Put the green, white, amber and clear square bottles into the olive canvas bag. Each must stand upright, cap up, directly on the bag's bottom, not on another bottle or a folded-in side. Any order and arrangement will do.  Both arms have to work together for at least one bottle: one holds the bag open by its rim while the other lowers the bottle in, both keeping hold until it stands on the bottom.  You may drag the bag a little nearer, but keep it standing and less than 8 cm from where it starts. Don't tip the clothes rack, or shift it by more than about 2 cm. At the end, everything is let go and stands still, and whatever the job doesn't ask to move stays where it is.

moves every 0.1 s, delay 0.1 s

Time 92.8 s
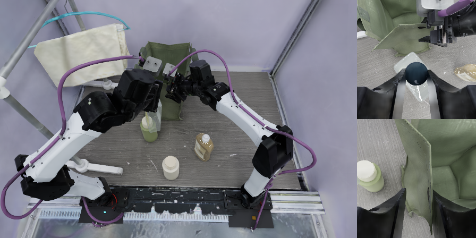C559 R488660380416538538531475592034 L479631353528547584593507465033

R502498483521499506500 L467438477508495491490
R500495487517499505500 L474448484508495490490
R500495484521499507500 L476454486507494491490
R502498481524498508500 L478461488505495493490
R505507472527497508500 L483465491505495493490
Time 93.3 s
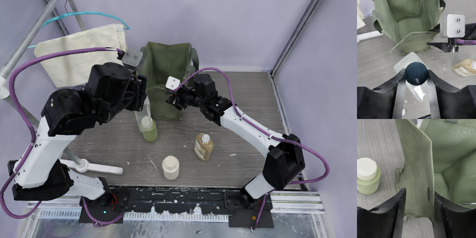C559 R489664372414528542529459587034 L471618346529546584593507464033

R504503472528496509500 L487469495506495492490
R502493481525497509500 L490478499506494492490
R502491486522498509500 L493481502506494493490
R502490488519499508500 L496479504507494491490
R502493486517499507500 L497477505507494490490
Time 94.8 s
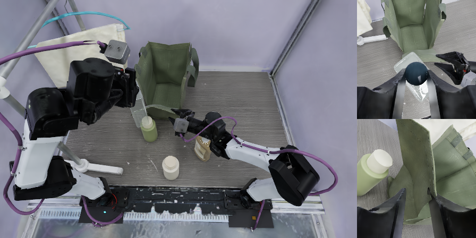C559 R491670359408502540527429565034 L468610345528537588595501469034

R502498495 L502504500
R502499495 L503504500
R501500496 L503504500
R501499497 L503504500
L503503500
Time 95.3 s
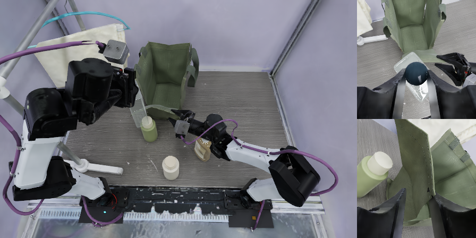C559 R491670357408499540528428563034 L468610345528538588595501469034

L503503500
L502502500
L502502500
R500502500 L501502500
R500502500
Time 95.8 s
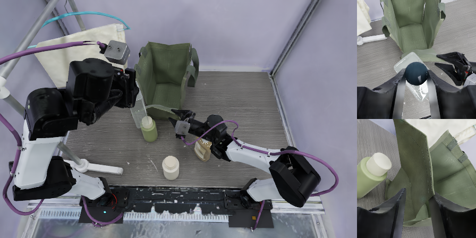C559 R491669357408498540529427562034 L468610345529538588595501468034

R500502500
R500502500
R500502500
R500502500
R500502500
R500502500
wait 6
R500502500499500499465 L505499514501499500490
R500502500499500499465 L510498529502499499490
R500501500499500499478 L511498528
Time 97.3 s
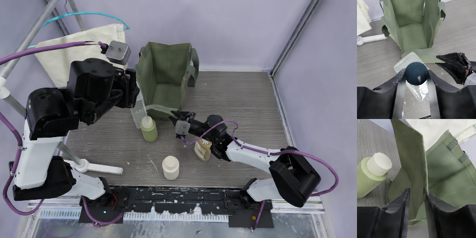C559 R491669357408498540529428563003 L468611346528539588595502469034

L516496535504501498490
L520493536505503497490
L521489541506503495490
L516488533506502495490
L517490533506502495490
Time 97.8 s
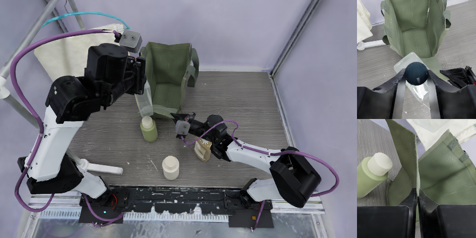C559 R491669357408499540529428563003 L473614361525540589596505471034

L518489533507503494490
L517489539508502494490
L514490533507501495490
L517498534505502496490
L518503533504503495490
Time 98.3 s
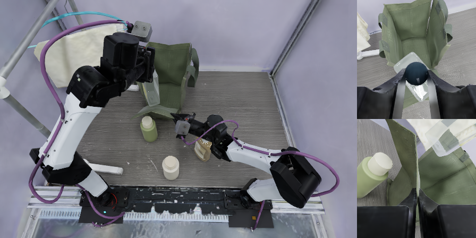C559 R491669357408499540529428564003 L477616372525537589596504471034

L518506537504503495490
L513501529505502495490
L515502529505502495490
L516503529505502495490
L516505533505502494490
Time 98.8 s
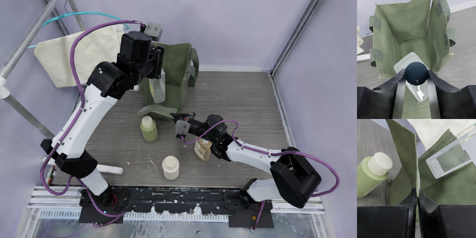C559 R491669357408499540529428564003 L483625383526540588595505470034

L513501528505502495490
L513505530505502495490
L514505530505502495490
L516506534505502494490
L513499528505501495490
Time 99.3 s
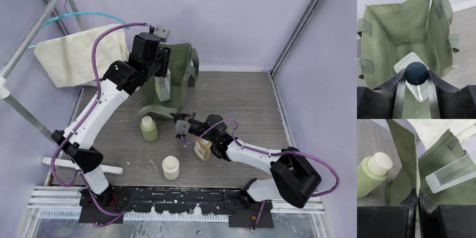C559 R491669357408499540528428564003 L487635394526541587595504470034

L513502529505501495490
L513502529505502495490
L514500533506502494490
L511493527506501494490
L511497528506501495490
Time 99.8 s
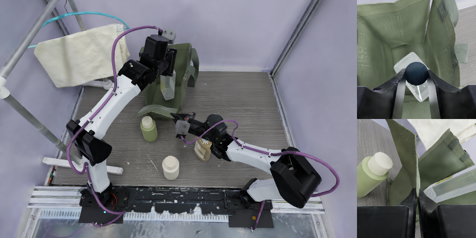C559 R491670357408499540528428564003 L492647405525545586595504470034

L511495528507502494490
L512492532508502493490
L509483527509501492490
L508487528509501493490
L508491527509501493490
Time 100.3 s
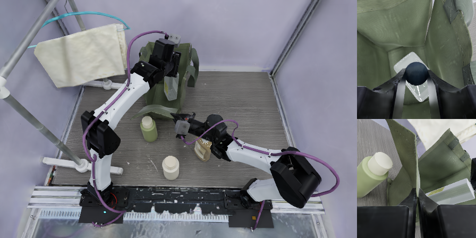C559 R491670357408499540528428564003 L495659414524548584595505470034

L508494530509502493490
L507490525509502493490
L505498524508502494490
L504504523508502495490
L505511525508502495490
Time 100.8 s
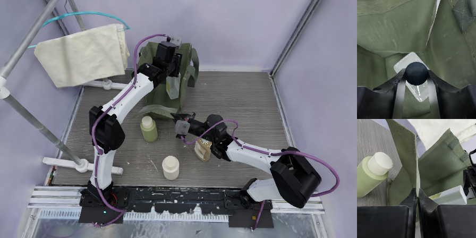C559 R491670357408499540528428564003 L496667421525546585595504470034

L505505522507502495490
L505508518507501495490
L504505513507501495490
L504501511508502494490
L504496511508502494490
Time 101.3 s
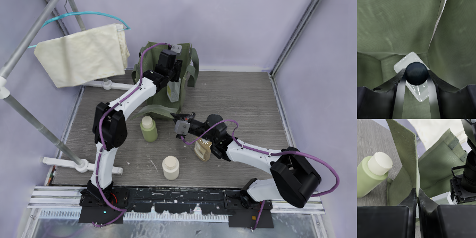C559 R491670357408499540528428564003 L497680426525547585595504470034

L504489512509502494490
L502494508506501495490
L501497506505501496490
L501500504503501497490
L500502503502501497490
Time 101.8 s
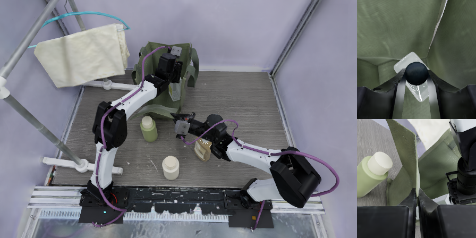C559 R491670357408499540528428563003 L498681428527540587595503470034

L499505501
L499508500
L499511499
L498511498
L498511497497501500490
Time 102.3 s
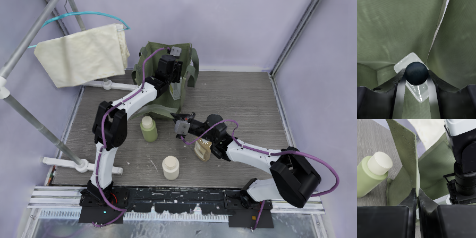C559 R491670357408499540528428563003 L499681430527536589595501470034

L498511496496501501490
L498511495496501501490
L498511496496501501490
L498511496496501501490
L498511495495501501490
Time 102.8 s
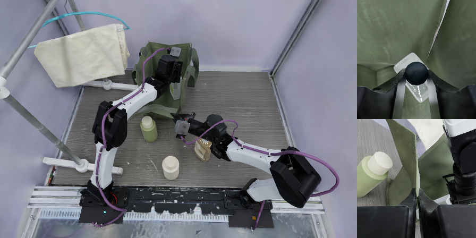C559 R491670357408499540528428563003 L499681430528536589595501470034

L497511495496501501490
L497510496496501501490
L497510496496501501490
L498510496496501502490
L498510496496500502490
L498510496496500502490
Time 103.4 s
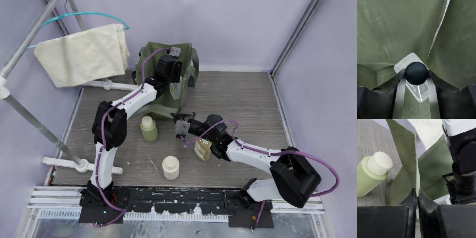C559 R491670357408499540528428563003 L498681430528535589595501470034

L498510496496500502490
L498509496496500502490
L498509496496500502490
L498509496496500502490
L498509497497500502490
L499508497497500502490
L499508497497500502490
L499508497497500502490
L499507497497500502490
L499506498
R500500500500500500540 L499506498498500501514
R500500500500500500540 L499506498498500501513
R500500500500500500536 L499506498498500501512
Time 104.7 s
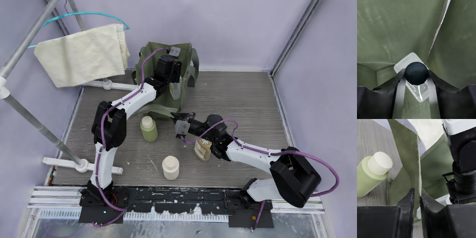C559 R491670357408499540528428564040 L497682429528537589595501470044

R500500500501500500506 L501507498
L502506498
L502505499
L502505499
L502505499
L499492492
L497479486
L496478486
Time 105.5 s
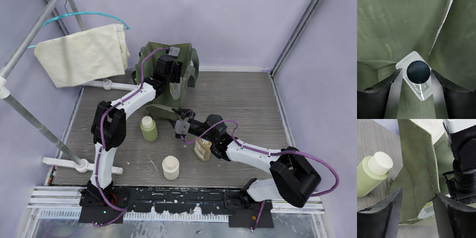C559 R491670357408500540528429564045 L497681429527538588595501470045

L491467483
L490455484503500499500
L487441483506500497500
L491439490509500496500
L491430488513500494500
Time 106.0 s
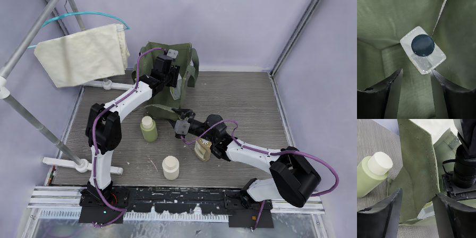C559 R491670357408499540528428563045 L492682418525552581595503469045

L492423485516500492500
L495428490516500492500
L493423489518500491500
L497428498518500491500
L495434489517500491500
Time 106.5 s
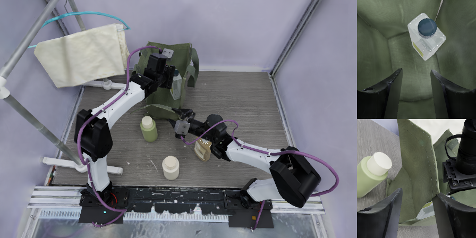C559 R491669357408499540529428563045 L486674410524553581595504469045

L494433482517500491500
L492433474517500491500
L497432482518500491500
R499498504496501499500 L498430482519499490500
R498495509493501499500 L496435481518498491500
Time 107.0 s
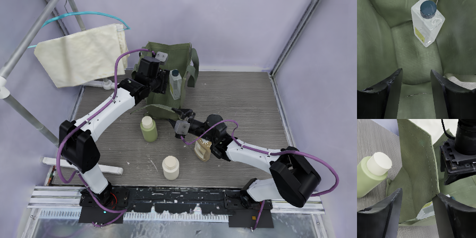C559 R491669357408499540529428563045 L482667398526552581594503467045

R497493513490502498500 L492442474516498492500
R497491513490502499500 L493443482516497492500
R497490516487503498500 L492440482517497491500
R498492520484504497500 L491441481517496491500
R497490524481504496500 L488446474515496491500
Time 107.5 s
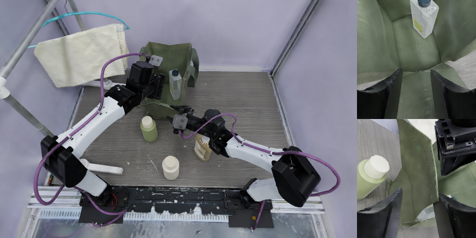C559 R489666361409504541528433568045 L477662385527552581594505466045

R499493520483504497500 L492447481515496491500
R500497519482504496500 L490448481516496490500
R500499519480504495500 L489451479515496490500
R499494522479504495500 L487456473514496491500
R500493518482504497500 L490455481514496491500
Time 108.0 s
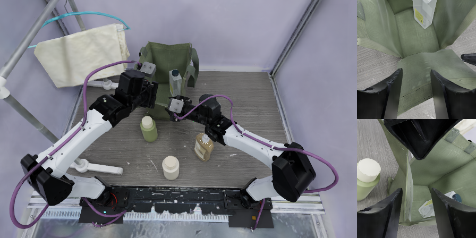C559 R488663367411513543528442577045 L472657373527551582594505465045

R502492518482504497500 L491456478513496491500
R503488522482505497500 L492465474510497493500
R501486525480505497500 L492468470510497493500
R499487526476505496500 L505465471511499492500
R498491525472504495500 L518464475511500490500
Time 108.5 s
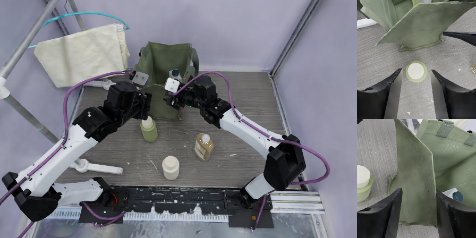C559 R486657378414524544531457585046 L468654356529551581593506463045

R500496518475502495500 L521466487511499490500
R502500516475502495500 L529472496510499490500
R504504513474501495500 L535473502509498489500
R502500514475500496500 L539473505509499488500
R505499516476500498500 L546474503509501487500
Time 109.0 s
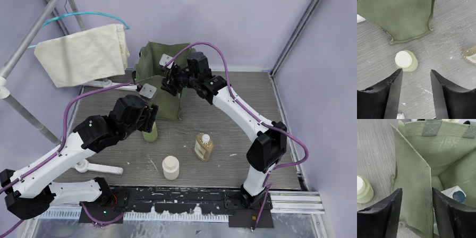C559 R483652389416537540532475591046 L478658347534554577588509454045

R509500513475500499500 L547471503510501485500
R510499512475499501500 L551468503510501484500
R509499505479499501500 L543464507511499482500
R518492498484500503500 L546463509511499481500
R526485493488501505500 L549462508511500480500
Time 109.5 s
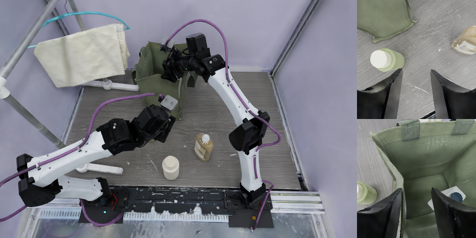C559 R485652399416543533534493594046 L489664342537559572584512447045

R531470494493502508500 L557464505510501480500
R527466496497502508500 L551462507510501480500
R532465499499504507500 L552464507510500479500
R535465501500505506500 L553464506509500478500
R542465506501507506500 L561467503509502478500
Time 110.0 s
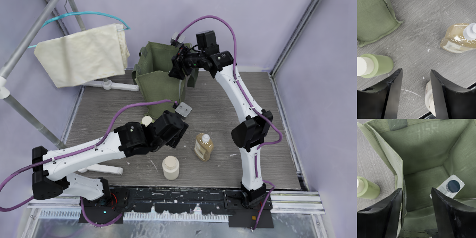C559 R494650402416541535539501592046 L500669338541561568580512441045

R537469504501506505500 L555465505508501479500
R538471506501507504500 L554468506508501479500
R534472504501507503500 L553466507508501478500
R534472504501506503500 L554467505508501477500
R533471504501506503500 L554468505507501477500
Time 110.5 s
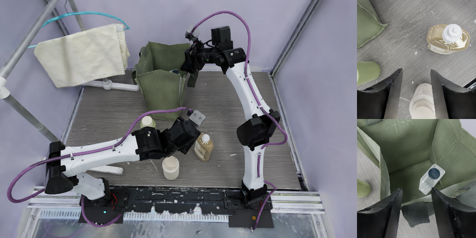C559 R507647409419540544548501588046 L511676335544563565576513436045

R524476500501504503500 L546463507507500477500
R519484499499503503500 L542461508507499477500
R514491498497502502500 L540459508507499477500
R515491499497502502500 L540460507506500478500
R516491500497503502500 L539462507506500478500
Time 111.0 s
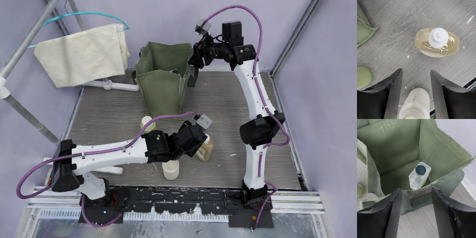C559 R514642412422538549553498585046 L516679334545562564574513434045

R515493501497503502500 L538461507506500478500
R513497500496502502500 L538460506506500478500
R512497500497502502500 L537461506506500478500
R512496501497502502500 L537463506506500479500
R510495500497502502500 L536462507506500479500
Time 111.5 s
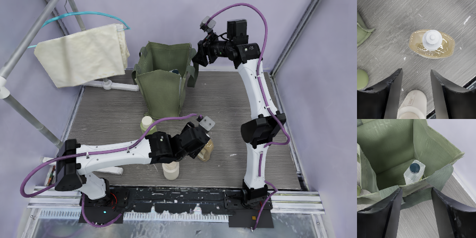C559 R518641413423538552555498583046 L518681333547562563574512433045

R507495498497501502500 L534461507506499479500
R505496497497500502500 L532460507506499479500
R504497496497500502500 L531459507506499479500
R504496496497500502500 L530459507506499480500
R504496496497500502500 L530459508506499480500
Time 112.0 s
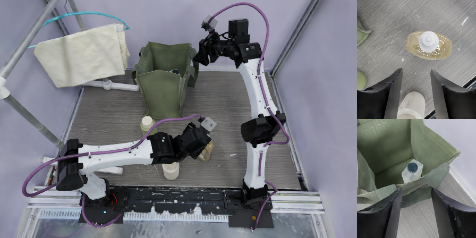C559 R519641414423538552556499583046 L520681333548562563573512433045

R504496496 L528460508505499480500
R503498497 L525465508505499482500
R501500497 L519474507504499486500
R499500498 L513482505503499490500
L510486504503499492500
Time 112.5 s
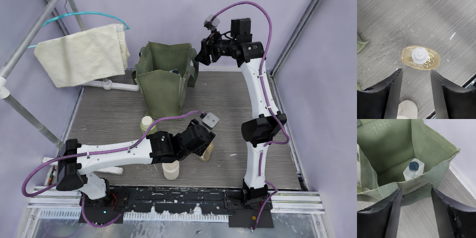C559 R520640413423538552556502583046 L525674334554554564574505433045

L507490503502499495500
L503494502501499497500
L500497502
hold
L498501501
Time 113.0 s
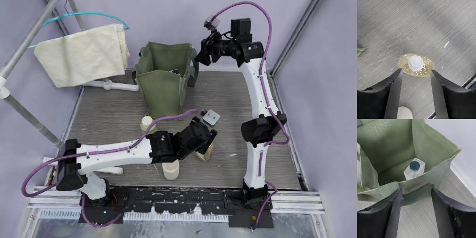C559 R520640413423538551556502583046 L527671335557550565575501434045

L498501500
L498501500
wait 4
L499502500
L499502500
L499502500
hold
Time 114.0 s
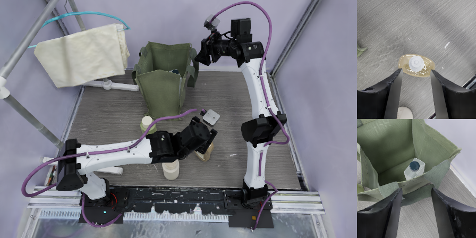C559 R520640413423538551556502583046 L527671335557550566575501434045

L502510503500500501511
L504517506500500500511
L504517506500500500508
L506523506
L505526506
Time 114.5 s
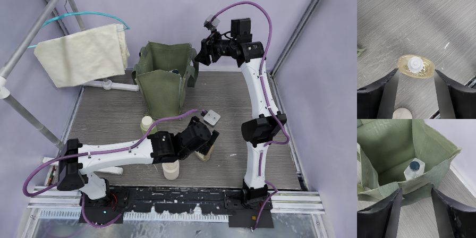C559 R520640413423538551556502583046 L528672335557549566575501434056

L505526508
L504523507
L504519507
L504518506
L504519505
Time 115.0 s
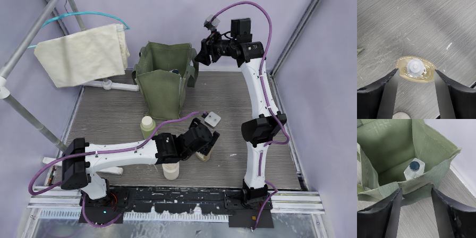C559 R520640413423538551556502583046 L530677337556549567576501435056

L504521505
L504522505500502502500
L503519504500503502500
L501516503500503502500
L500513502499503501500
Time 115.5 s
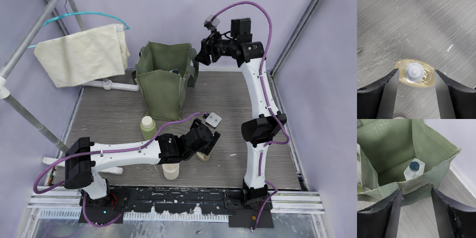C559 R520640413423537551556502583046 L531680338556549567576501436056

L501512501499503501500
L500513501499503501500
L500513500499503502500
L500511500
L501506500
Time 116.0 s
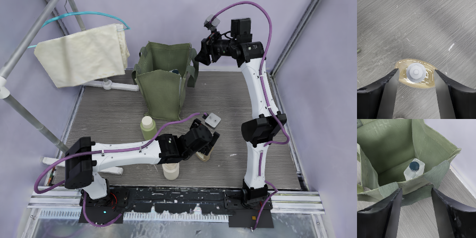C559 R520640413423537551556502583046 L530682339556550566576501435056

L501502500
L500501500
hold
hold
hold
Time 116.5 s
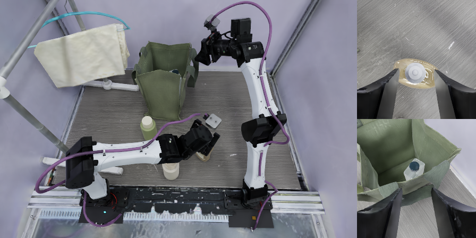C559 R520640413423537551556502583046 L531683339557550565574501433056

L500500500500499500460
L500500500500499500460
L500500500500499500460
L500500500500499500471
L500500500500499500471
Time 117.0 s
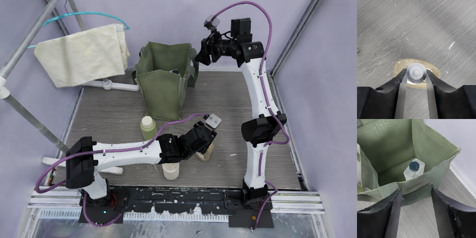C559 R520640413423537551556502583046 L531683339557550565575502433030

L500500500500499500471
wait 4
R490499491500497500500 L499485500
R479498483500495499500 L498470500
R479498482500495499500 L497468501
R472499476500492499500 L493455501
R470499472500492499500 L493441502503499495490
R469496469500491499500 L493427503504499492490
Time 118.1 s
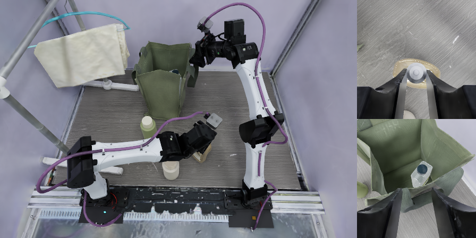C559 R512642409420539546551503586046 L528682338551558564575507434030

R474492473501492500500 L496427503505499489490
R473492474502492500500 L490423504506498487490
R472495475502492500500 L481421505506497487490
R480495479502494500500 L481428504506497488490
R475497477502493500500 L477420506507496486490
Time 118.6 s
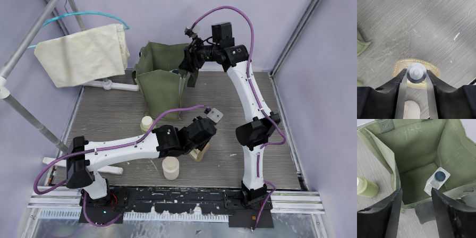C559 R500642402416539538542503590046 L524673337549560563575508434030

R485496483502495500500 L483428506507496485490
R489495486502496500500 L486433506507497486490
R487497486501496500500 L479431506507496486490
R482500485501495499500 L471426507508495486490
R484500486501495499500 L474429507508495485490
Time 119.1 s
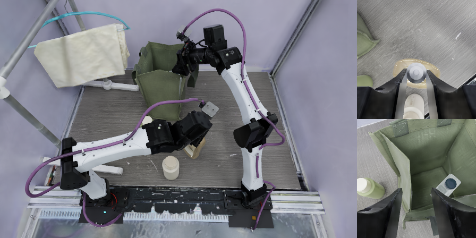C559 R495643399415539534538503592046 L519665338548560564576508435030

R481503486501495499500 L469423506509495484490
R488502491501496500500 L477432506509496485490
R491503495 L481438506508496486490
R494504496 L475437506508495487490
R496505497 L467433507508495487490
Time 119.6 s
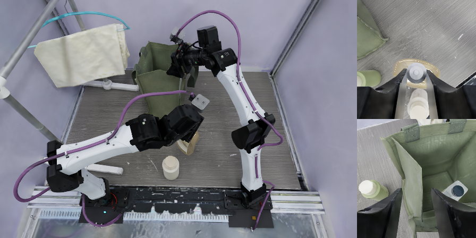C559 R490642396413538532535501594046 L513657338548558566578507437030

R497506496 L469435506509495487490
R497506495 L463430506509495486490
R497506495 L470434504509496486490
R497506495 L466434504509496487490
R498504495 L461433504509496487490
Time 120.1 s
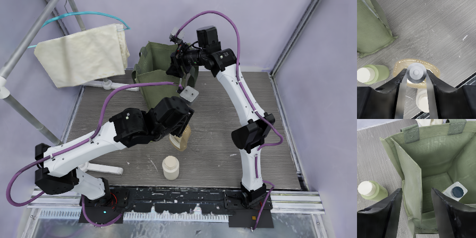C559 R489644396413539531534502594046 L504647339546556569580506441030

R499500496 L456431503510495488490
R501497497 L463438502510497488490
R501496498 L472445500509498488490
R501494498 L470446500509498489490
R501494498 L465443502508497490490
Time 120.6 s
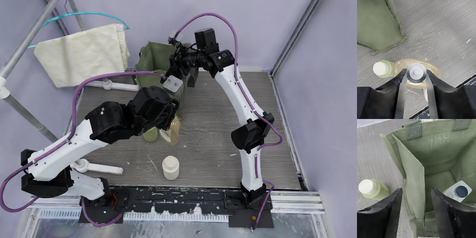C559 R489645396413540530534502594046 L494638340545554571583505444030

R501494498 L458437502509496489490
R501495498 L463441501509498489490
R501497499 L463444498509499490490
L464448496508500491490
L466449495508500491490
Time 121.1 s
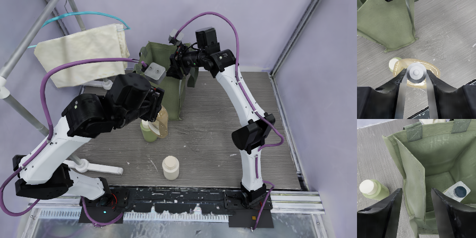C559 R489644395413539530534501594046 L483628342541552575586505449030

L470452496508500490490
L478459495508501491490
L482464496507502492490
L485466496507502492490
L487466497507502491490
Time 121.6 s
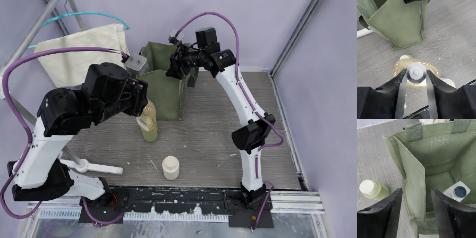C559 R489644395413539530534501594046 L473620342539551577588505452030

L490467498508502491490
L493469499508502492490
L494469499508502492490
L493468500508502491490
L494469500508502491490
